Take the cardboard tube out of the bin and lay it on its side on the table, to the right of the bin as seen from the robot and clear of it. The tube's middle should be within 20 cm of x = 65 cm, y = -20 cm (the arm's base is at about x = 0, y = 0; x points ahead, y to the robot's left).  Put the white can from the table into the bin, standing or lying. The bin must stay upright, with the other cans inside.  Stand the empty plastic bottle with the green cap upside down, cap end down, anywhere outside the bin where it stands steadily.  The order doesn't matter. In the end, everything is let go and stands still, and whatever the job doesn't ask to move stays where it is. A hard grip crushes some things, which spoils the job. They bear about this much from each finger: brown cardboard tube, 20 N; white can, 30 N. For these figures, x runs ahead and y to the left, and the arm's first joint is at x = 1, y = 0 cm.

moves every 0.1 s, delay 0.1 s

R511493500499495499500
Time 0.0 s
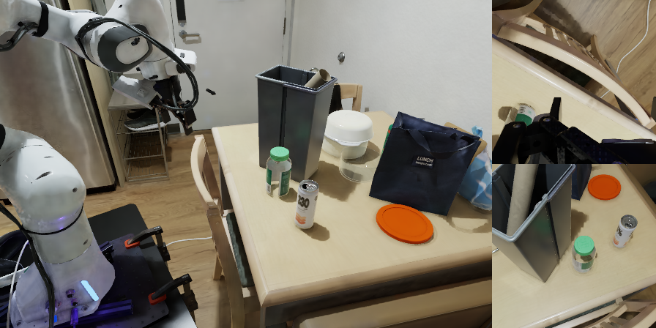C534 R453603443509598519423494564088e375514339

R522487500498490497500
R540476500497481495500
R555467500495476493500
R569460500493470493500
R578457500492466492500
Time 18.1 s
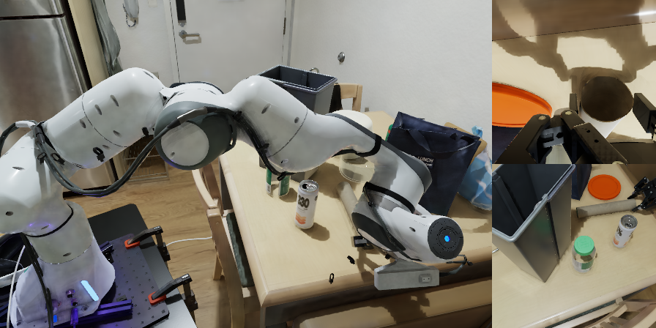C534 R583667401499575566400503494068e479560370

R500488499
R500481497
R499476496
R497471495
R495459494
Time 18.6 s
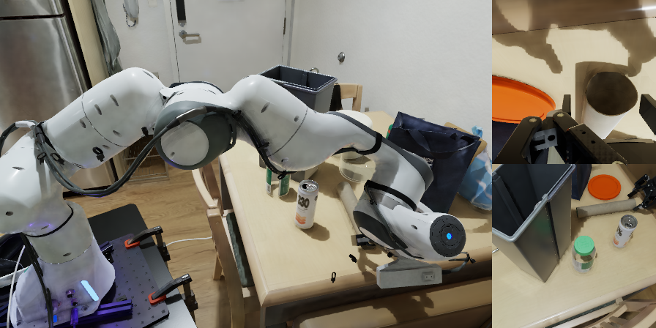C534 R585663401500575567400505494070e478558370

R493449493
R491436493499502504500
R488427493498504505500
R483431495494514511500
R478439497491522516500
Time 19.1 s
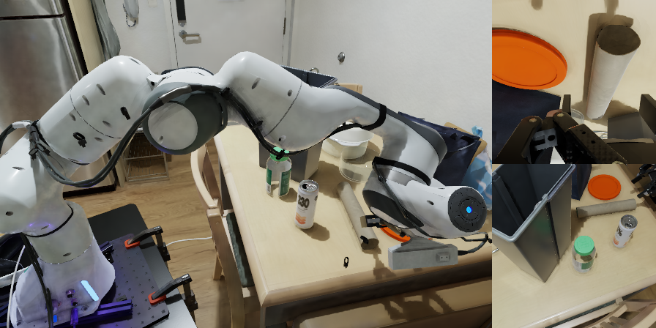C534 R588642401503574567400505498070e474549371

R472448501487533522500
R470453504484541525500
R467456506482547527500
R465456507482550528500
R457464508482552528518
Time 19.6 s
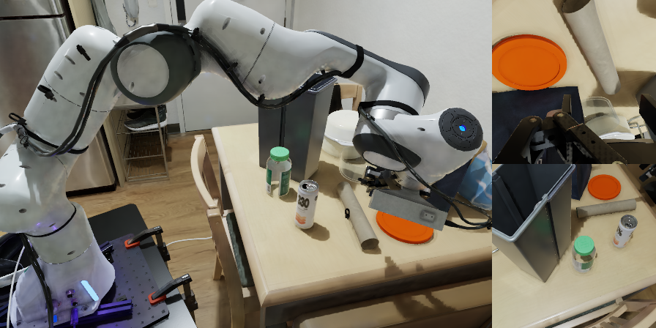C534 R584624405507585552413480545070e464534378

R451472508482553528518
R443483511482554527514
R438491513482554527500
R436495514481554527500
R434496514482554527500
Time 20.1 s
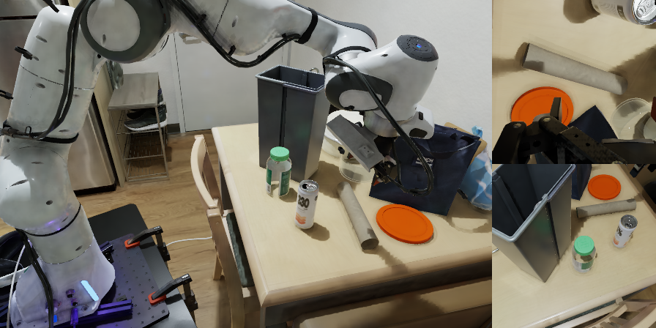C534 R567616415500596527474474593088e451524388

R435495512483552527500
R438494510483549526500
R446497505485543522500
R453500503486538520500
R464513498489528515500
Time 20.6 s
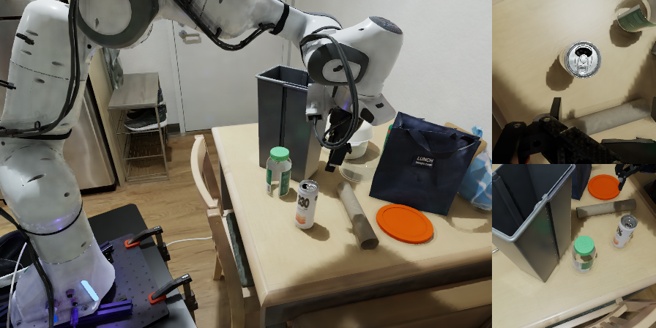C534 R550615423483597516528489595088e446522393

R473525494491520511500
R482535490493513507500
R487541488494508505500
R491531490496505502500
R494519493498504501500
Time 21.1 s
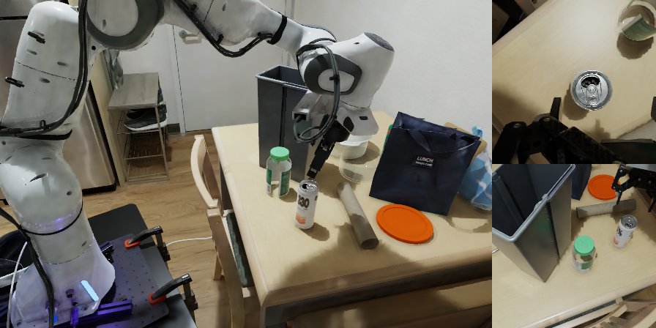C534 R545626422476596511542500591088e447524396

R494508496499504500500
R494501498500504500500
R494500498500504500500
R493500498500504500500
R493500498
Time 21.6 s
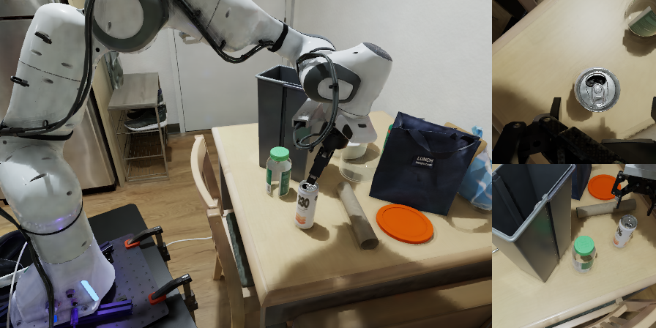C534 R545628422477597511544500590088e448525396

R493499498
R495498499
R496497499
R498498500
hold
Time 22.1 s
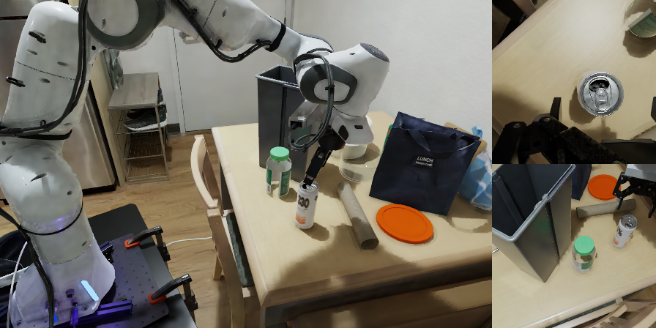C534 R543627421477596512546500589088e447523396

hold
R502501499
R502501499
R502501499
R502501499
R502501499
R502501499
R502501499
R502501499
R502501499
R502501499
R502501499
R502501499
R502501499
R502500499
hold
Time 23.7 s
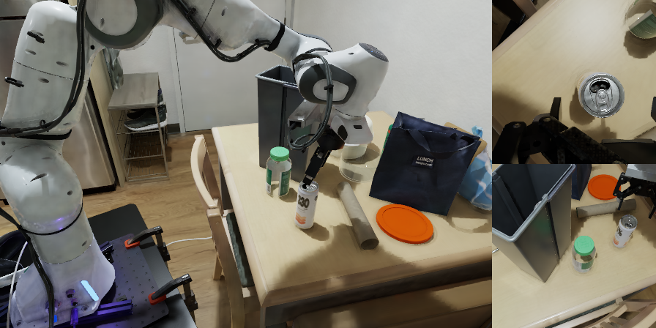C534 R543627421477597512546500589088e446523396

hold
hold
hold
hold
hold
R498509501500500500486
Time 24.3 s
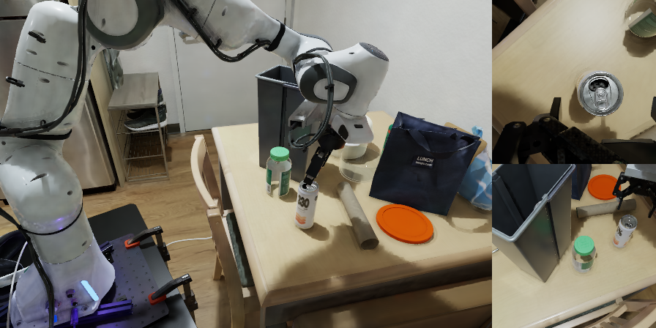C534 R544627421477597512546500589088e447524396

R497519502500500500486
R496526503500500500490
R495530505
R494529506
R494527507
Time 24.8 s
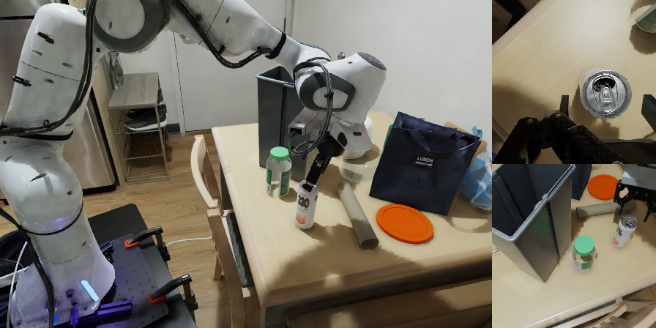C534 R544636421477597508546503589074e449526398

R495524507503500500500
R495523507504500500500
R495516507505500500500
R495510507505500500500
R496505507506500500481
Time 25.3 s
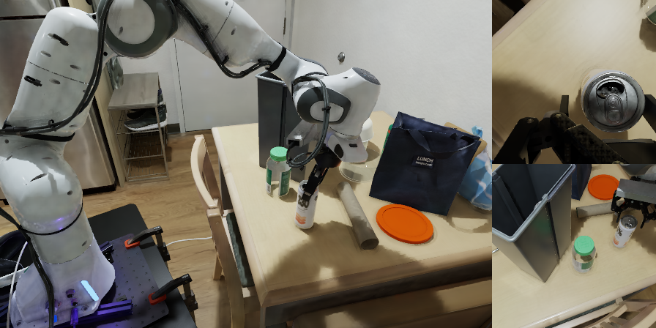C534 R543642420477597507546505589074e450528400

R496502508506500500481
R496501508506500500485
R496501508506500500495
R495501507505500500500
R495501504503500500500
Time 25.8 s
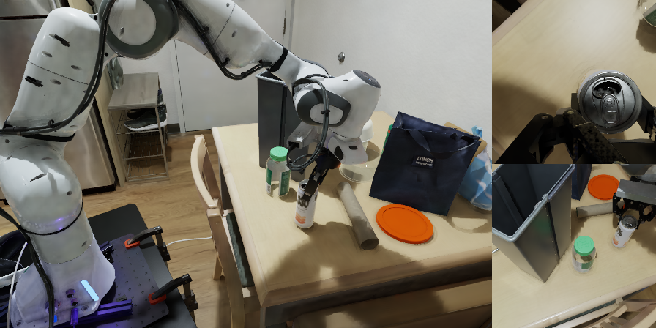C534 R544642422477597510546502589055e450528399

R494500503
R495500502
R496500501
R498500499
hold
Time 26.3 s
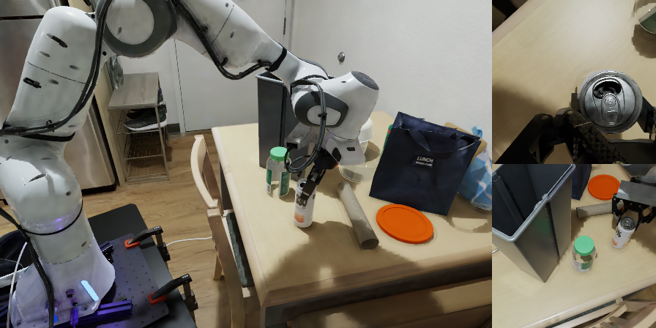C534 R542642423477597512546500589055e450527398

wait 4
R500485499
R500471499
R500450500
R499432501
R499415502
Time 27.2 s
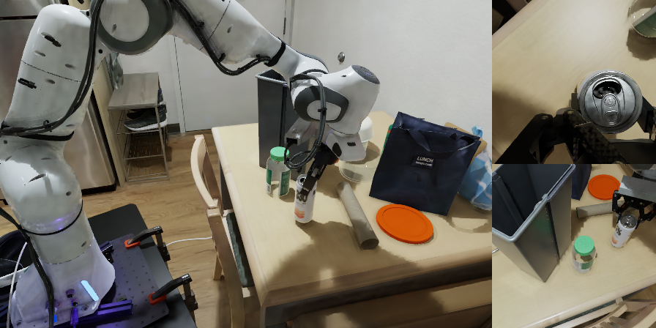C534 R542634424477596514545497589055e447524396

R499407503497502501500
R499403506497509500500
R499403509497515500500
R499405514498525500500
R499407518499532500500
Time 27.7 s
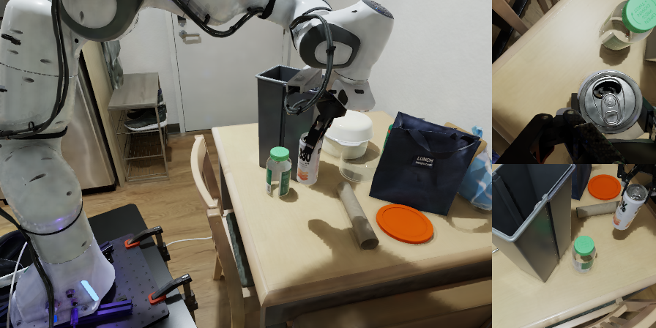C534 R543600429480596520555494583055e440517389

R498409523500538500500
R497411526502542500500
R496411529503545501500
R496411531504547501500
R497418542504544500500
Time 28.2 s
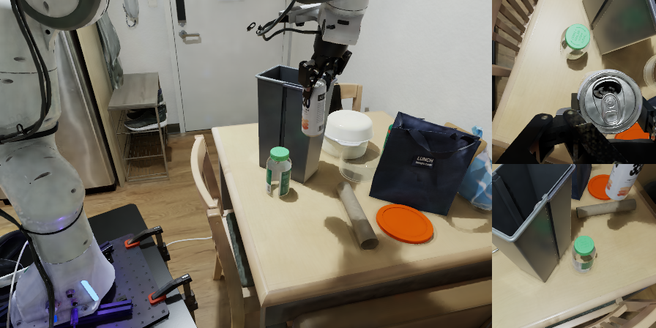C534 R542568439495595532588489546055e431511384

R499426552503540499500
R500447566501531499500
R502464577499524499500
R504483581497516499500
R508495581495511499500
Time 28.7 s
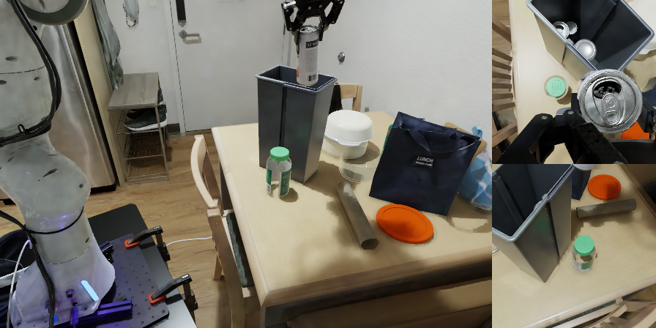C534 R537546463507592539599488511055e428511386

R512501569495507499500
R513502558496505499500
R511500537497504499500
R508497521497503500500
R505495509498503500500
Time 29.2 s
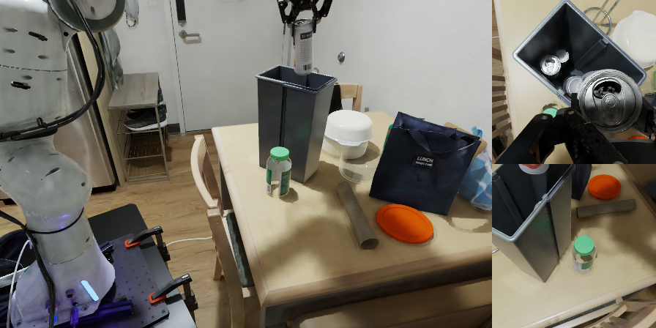C534 R539548483510593536599486508055e433516397

R503494505498503501500
R502494502498503501500
R502496502498503502500
R503496503
R504495503
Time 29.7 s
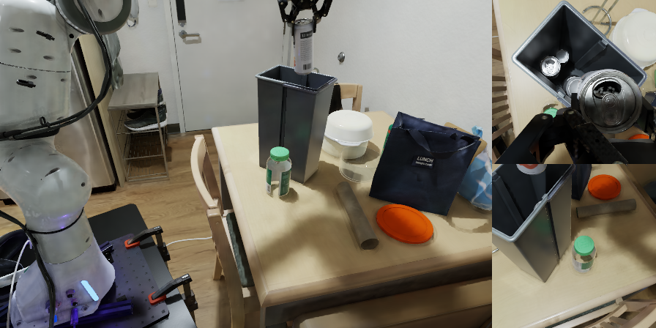C534 R539548483509593535599488506055e435518399

R503494503
R501494502
R500495501
R499497499
hold
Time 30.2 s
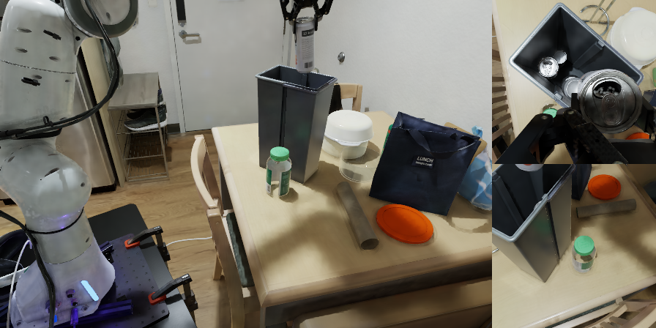C534 R540547484510593534599487505055e436519400

hold
hold
hold
hold
hold
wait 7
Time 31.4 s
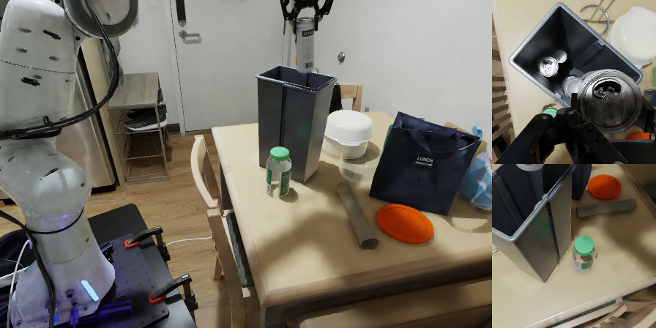C534 R540547484510593534599488505055e436519400

hold
hold
hold
hold
R500500502
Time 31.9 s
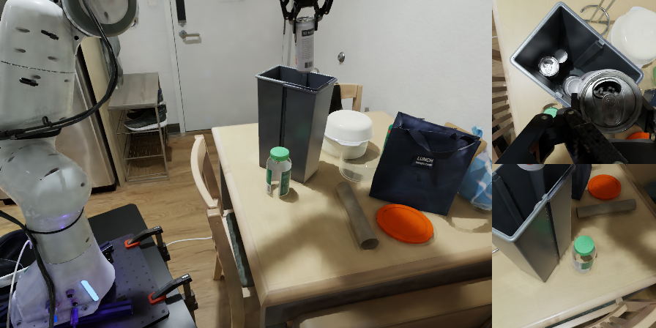C534 R540547483510593535599488505055e435518400

R500500502
R489504512501499499500
R477507521
R467514530
R461520533
R468531527496502501500
R477540520494502503500
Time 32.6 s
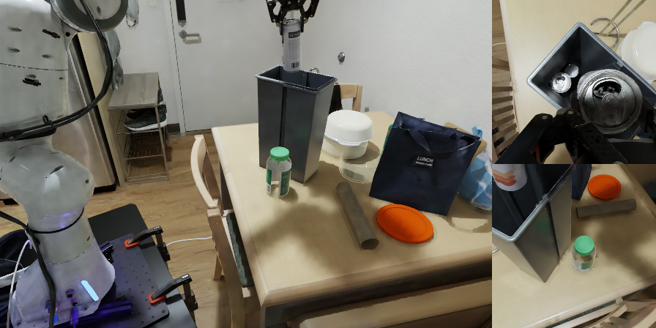C534 R529552495507593537599489508055e431517401

R491548512492503505500
R503552507491503506500
R510551504491503505500
R510549504492503506500
R507544503493503505500
